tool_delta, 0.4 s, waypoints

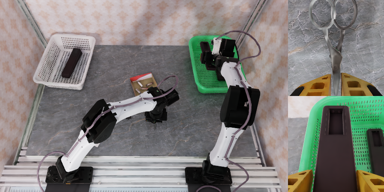R 340 831 701, -8 68 73, 100 10 2, 47. L 59 941 391, 4 100 4, 100 -4 -6, 10. Camera 981, 0 87 49, 100 0 0

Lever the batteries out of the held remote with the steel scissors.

R520523515489509496453 L484494513505495501490
